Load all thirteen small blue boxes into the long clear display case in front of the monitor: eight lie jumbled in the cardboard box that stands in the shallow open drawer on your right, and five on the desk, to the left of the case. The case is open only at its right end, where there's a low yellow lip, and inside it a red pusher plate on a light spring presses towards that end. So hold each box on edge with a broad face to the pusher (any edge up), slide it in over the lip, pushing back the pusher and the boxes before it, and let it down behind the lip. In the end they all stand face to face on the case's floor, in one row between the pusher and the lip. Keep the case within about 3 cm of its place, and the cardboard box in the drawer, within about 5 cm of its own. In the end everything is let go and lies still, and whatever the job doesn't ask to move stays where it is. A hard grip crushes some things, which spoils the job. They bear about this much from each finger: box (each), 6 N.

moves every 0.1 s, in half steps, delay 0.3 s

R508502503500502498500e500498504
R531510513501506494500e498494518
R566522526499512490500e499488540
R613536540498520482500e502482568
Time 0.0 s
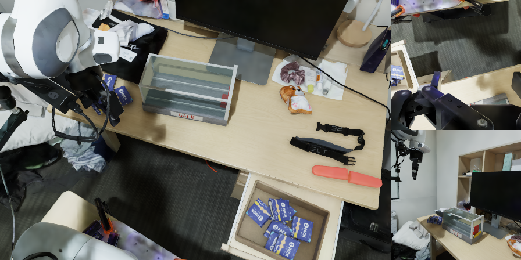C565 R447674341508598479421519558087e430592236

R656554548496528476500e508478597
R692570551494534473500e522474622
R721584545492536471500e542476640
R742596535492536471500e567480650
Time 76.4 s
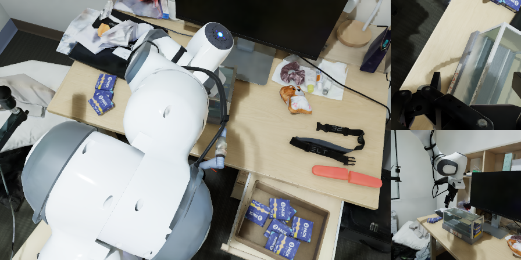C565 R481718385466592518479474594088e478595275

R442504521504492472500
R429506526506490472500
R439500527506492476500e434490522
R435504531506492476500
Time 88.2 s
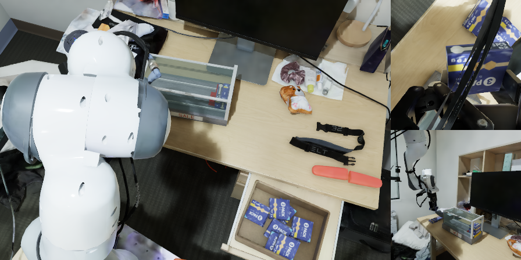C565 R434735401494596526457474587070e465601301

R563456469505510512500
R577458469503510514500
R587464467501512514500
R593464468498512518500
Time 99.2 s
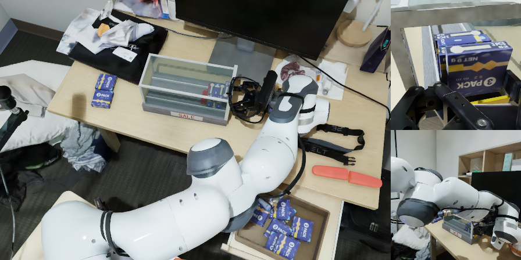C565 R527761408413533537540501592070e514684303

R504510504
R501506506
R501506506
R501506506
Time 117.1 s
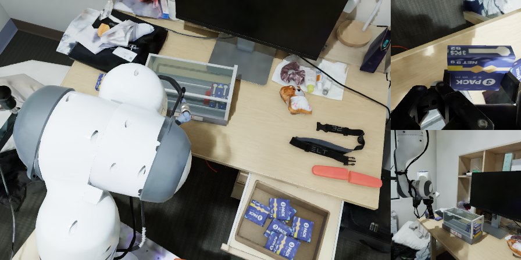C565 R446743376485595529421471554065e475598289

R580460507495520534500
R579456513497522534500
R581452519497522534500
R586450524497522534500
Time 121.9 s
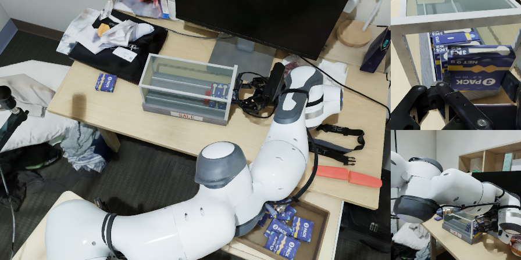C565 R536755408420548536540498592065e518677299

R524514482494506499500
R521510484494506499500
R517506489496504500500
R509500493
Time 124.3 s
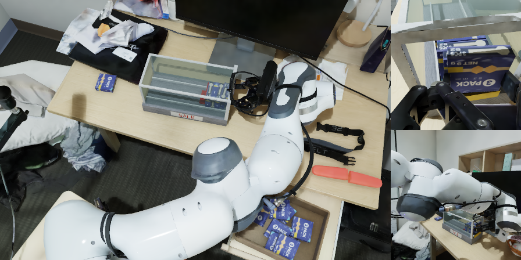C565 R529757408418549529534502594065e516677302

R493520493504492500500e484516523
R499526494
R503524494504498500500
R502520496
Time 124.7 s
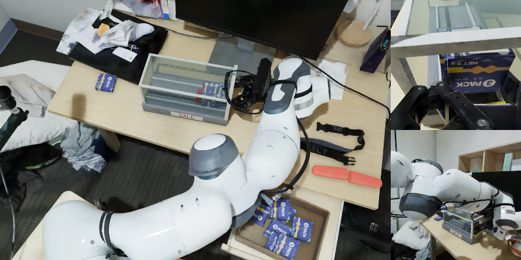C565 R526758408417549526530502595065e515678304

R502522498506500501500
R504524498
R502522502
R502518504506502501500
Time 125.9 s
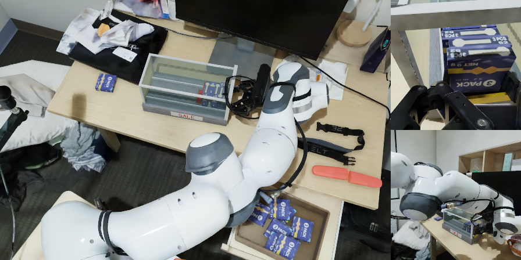C565 R527762407417549526530501595065e514679305

R502504502
hold
hold
hold
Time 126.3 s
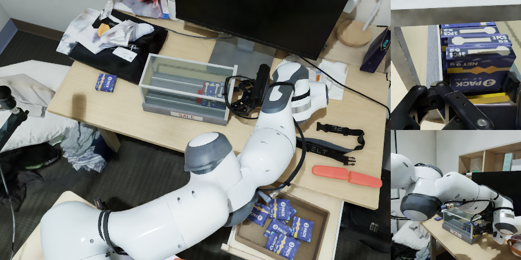C565 R527763408417549527531500595065e513680306

R498498496
R498496496
R498496496
R498496496
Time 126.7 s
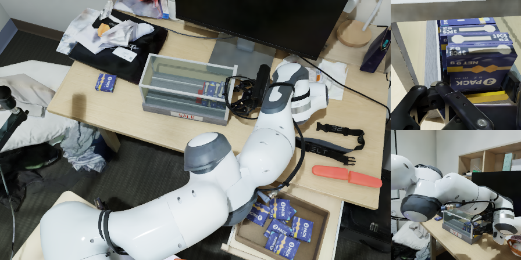C565 R527763408417549527531500595065e513681306

R498496496
R505496494500500500522
R510496495500500500522
R521494490500504500519
R531492487500508502510
R550482476500510502500
R567470468500514502500
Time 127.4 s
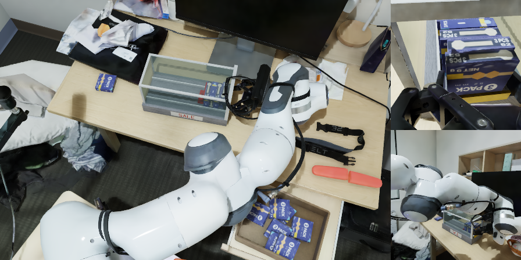C565 R528763408417549527531500595087e513681305

R583446449503506494500e525460468
R590424430505496488500
R572414428505484484500
R552414434506476482500
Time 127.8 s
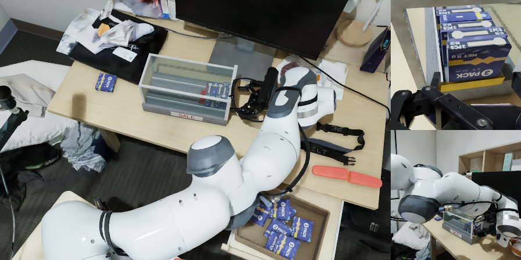C565 R536761405419549533537498593088e515679303

R533424443506472480500
R523438444504470480500
R512422435506468474500
R505400422509464471500
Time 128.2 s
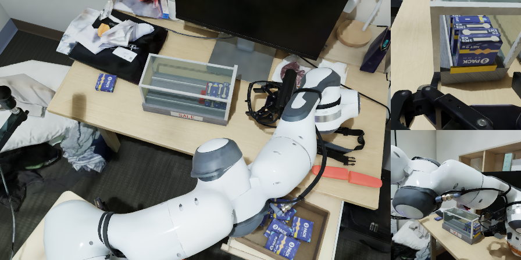C565 R546751397420552531531492595088e518674299

R479380418509464467500
R455368416509464465500
R412384426509466463500
R371410431507464462500
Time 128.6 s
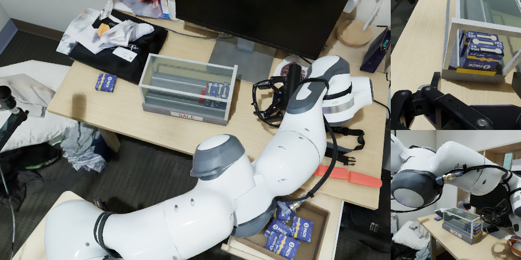C565 R549739391422558524516482597088e519663297

R369464434498470474500
R373518433489476485500e461388442
R382542446493480485500e462412453
R401524463502484480500
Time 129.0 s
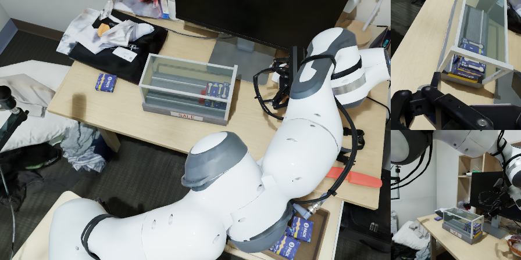C565 R545713388431569521498469595088e517637286

R406498470508482475500
R432486470506486476500
R428484472504484472500
R424488475507484470500
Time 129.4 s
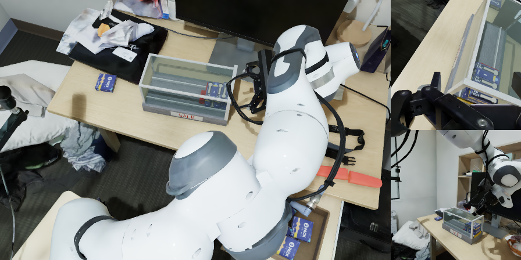C565 R529718385431571515490470595088e513626282

R411490480509482469500
R431494480506486474500
R429496480506486474500
R425496483508486473500
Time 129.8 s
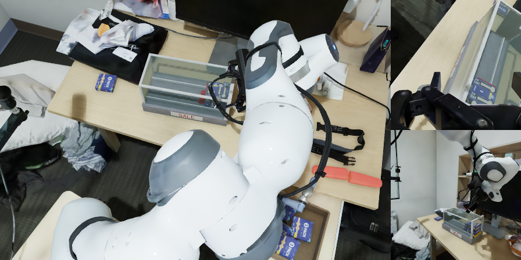C565 R516716385437576513478467592088e506617279

R415496489513484471500
R435496486508488477500e433440482
R433500484508488475500e429442486
R431502488510486473500
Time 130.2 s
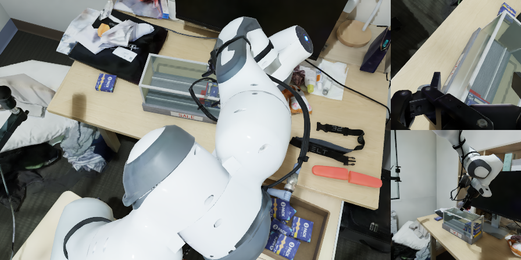C565 R505715385442581512469465588088e500609278

R420502493513484471500
R439502491508488475500
R439506491508488475500
R436508494510486473500
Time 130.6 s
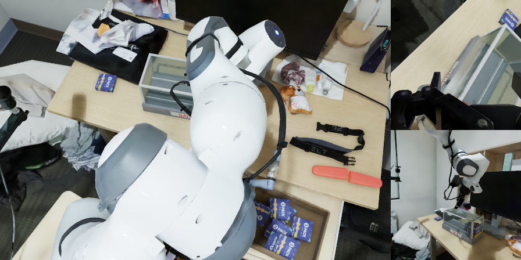C565 R495715386447584512461464585088e494605277

R426510500513484471500
R444508497508488475500
R444512499508486473500
R441514505511486471500
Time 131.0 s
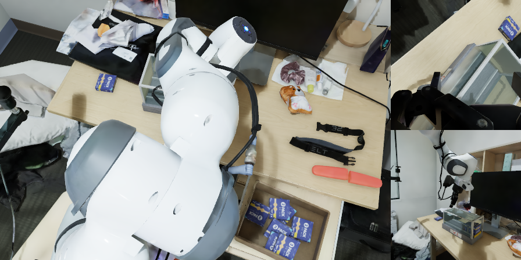C565 R483716387453587513453463580088e487600277

R429516512513484469500
R445512507510486475500e445478509
R443514511510486473500e447482513
R442518515510486473500
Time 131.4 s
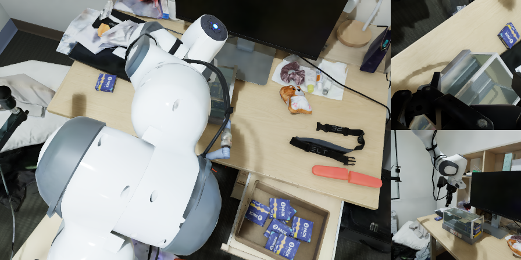C565 R471717389460591514443464574088e480597278

R430522522513484469500
R446516517510488475500
R446520519510488473500
R448522524513486471500
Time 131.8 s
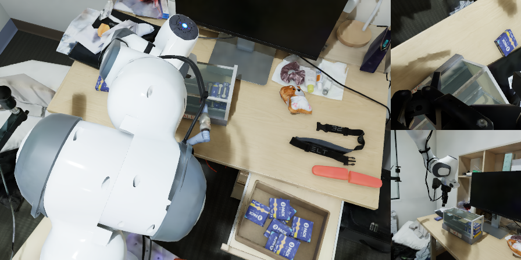C565 R462719391465593515436465568088e476596281

R437526531513484469500
R452518524512488475500
R449520530512488475500
R451524536514488475500
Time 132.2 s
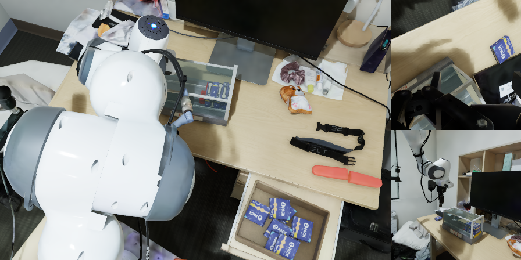C565 R450724394473595517427468560088e472596286

R442532543516486473500
R449520538514488481500
R444524545514488483500
R445530553515486483500
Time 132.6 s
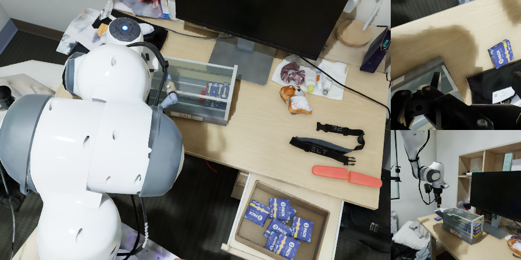C565 R443728397481596519420474554088e469597291

R439542561515482483500
R444534549513486489500
R443540553513486491500
R445546559515484487500
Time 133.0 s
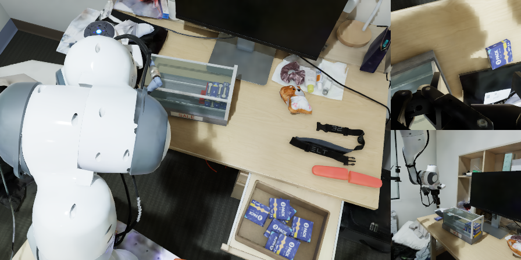C565 R436733402492597524413481546088e464600300

R442554565515482485500
R447542552511486491500
R445546555511484491500
R448550562513482487500
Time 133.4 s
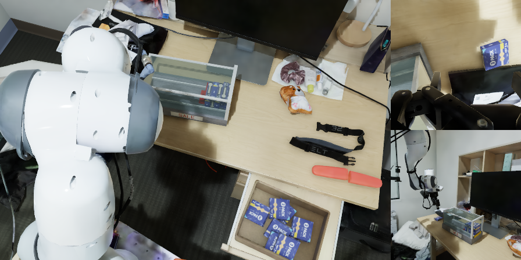C565 R430740409497596528409486539088e460605308

R448560570515480485500
R451548554513486491500
R449554556513484491500
R451556560513482489500
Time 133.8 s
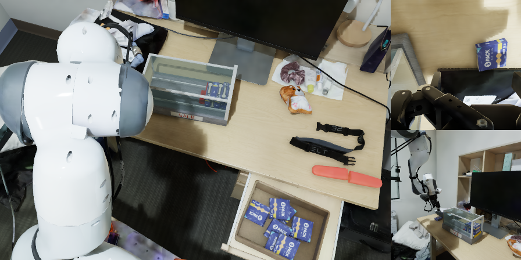C565 R425747415503595532405492532088e455611316

R452558564515482489500
R453552554513484491500
R456548548510488495500
R460542543508490499500e487552535
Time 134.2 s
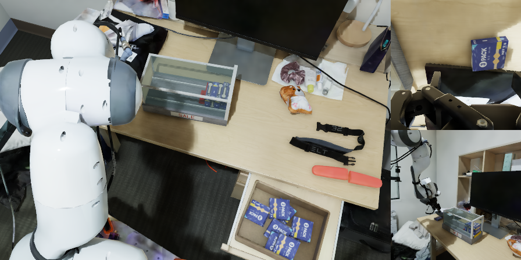C565 R421755422508593536403498525088e449618324

R465536537506492501500e493548530
R471530532506492501500
R472526526504494500500
R472518520504494500500
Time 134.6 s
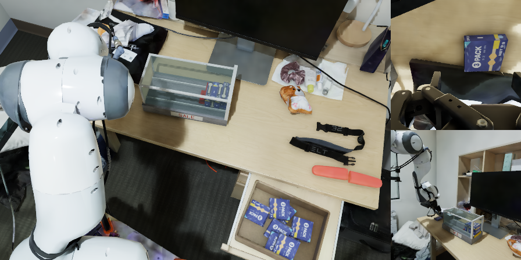C565 R418762428509591540402501521088e446625329

R471516516
R473514514
R473514514
R475516514
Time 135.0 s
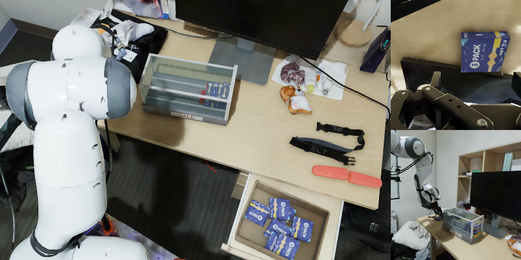C565 R417765431509591541402501519088e446629331

R475514510
R477510506
R480506504
R480502502
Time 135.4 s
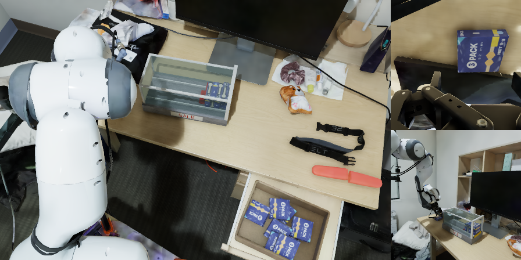C565 R416767433508591541402501519088e445631332

R482502500
R482502498
R482502498
R488502499
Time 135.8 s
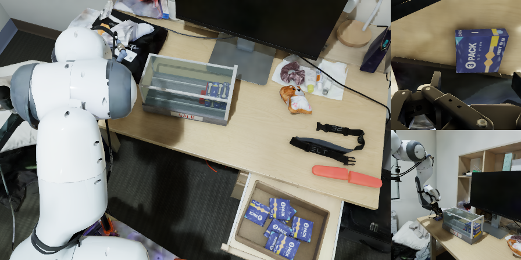C565 R415767434508591541402500519088e445632333

R494500499
hold
hold
hold
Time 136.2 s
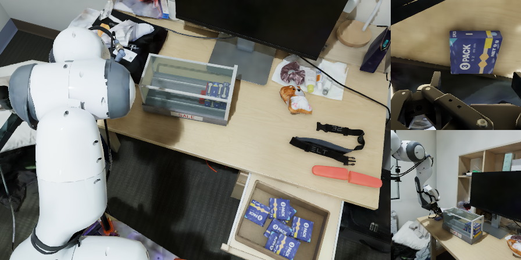C565 R413768434508591542401501517088e444633333

hold
hold
R502516502
R501528506500498500500
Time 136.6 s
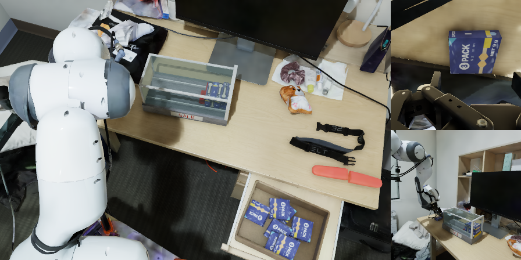C565 R413768434508590542402501517088e444634333

R501538508
R501538510
R501534512
R503528512
R503524512
R503522510
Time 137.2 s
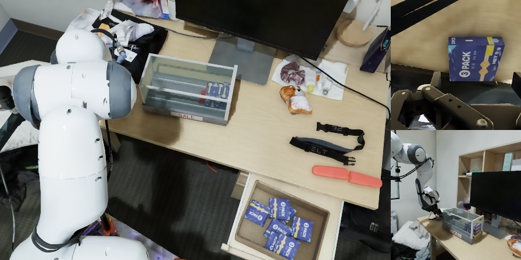C565 R413772434508591541401501517088e444636335

R501516508
R501514506
R499512506
R499508506
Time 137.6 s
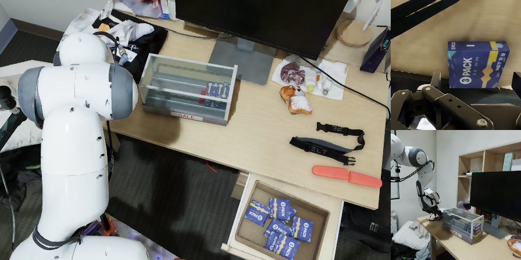C565 R413776435508591541402501517088e444640336

R500506504
R500502504
hold
hold
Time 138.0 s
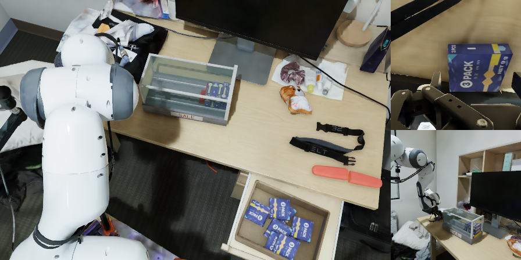C565 R414777435508591541402501517088e444641337

hold
hold
R496500502502496502476
R496500500502496502476
R498500500500498502479
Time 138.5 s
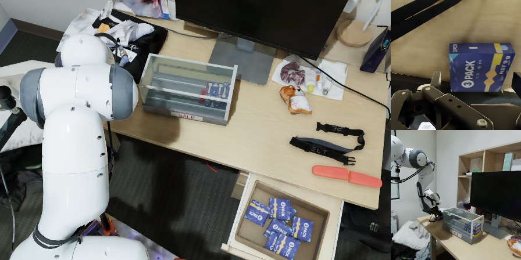C565 R414777436509591541401502517088e444641337

R500502500500500500490
hold
hold
hold
